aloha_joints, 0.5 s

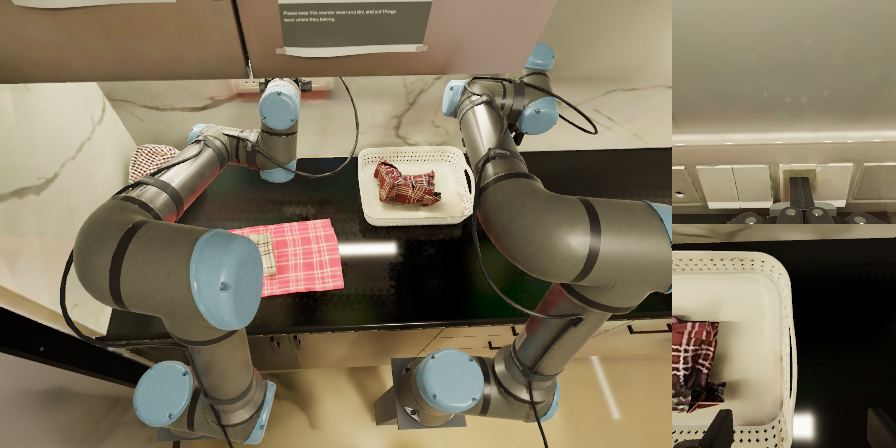R joints -98 -108 -88 -75 91 -8, 579 -491 186, 0 0 -100, 0 -100 0, 88. L joints -102 -107 -100 -4 101 -6, 714 41 339, 87 0 -50, 0 -100 -1, 0. Camera -98 -40 1024, 49 -3 -87, -4 -100 1
[-1.782, -1.868, -1.754, -0.078, 1.769, -0.113, 0.01, -1.706, -1.890, -1.542, -1.312, 1.583, -0.139, 1.00]

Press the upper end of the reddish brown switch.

[-1.819, -1.735, -1.984, 0.017, 1.801, -0.133, 0.00, -1.706, -1.890, -1.542, -1.312, 1.583, -0.139, 1.00]
